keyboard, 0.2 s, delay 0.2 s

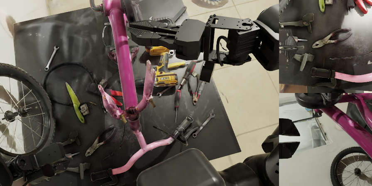R -14 479 320, -90 27 35, -42 -26 -87, 14. L -274 839 4, 20 97 12, 40 2 -92, 3. Camera 971, 0 95 31, 100 0 0

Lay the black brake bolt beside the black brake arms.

L> a10 f33 s24 k2 e3 j4 x3
